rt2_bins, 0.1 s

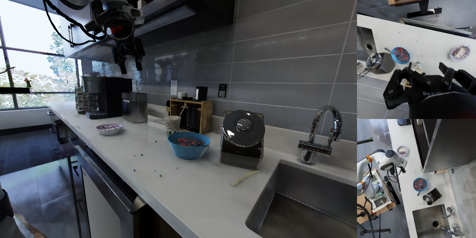R 425 -7 474, 14 -14 -98, 9 99 -13, 88. Camera -8 -443 433, 86 45 -23, 47 -88 3

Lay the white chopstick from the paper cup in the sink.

0 136 126 124 127 123 125 116
